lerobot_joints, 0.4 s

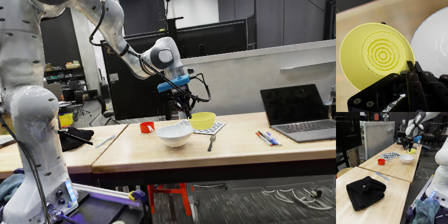R joints -22 5 -14 -130 -16 143 -25, 436 -355 141, 0 -23 -97, 0 97 -23, 5. Camera -378 -590 367, 90 37 -23, 35 -93 -12
{"j1.pos": -22.3, "j2.pos": 5.3, "j3.pos": -14.3, "j4.pos": -130.1, "j5.pos": -16.0, "j6.pos": 142.6, "j7.pos": -24.8, "grip.pos": 5}

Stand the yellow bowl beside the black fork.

{"j1.pos": -26.0, "j2.pos": 14.0, "j3.pos": -15.0, "j4.pos": -121.0, "j5.pos": -11.8, "j6.pos": 144.2, "j7.pos": -32.3, "grip.pos": 0}
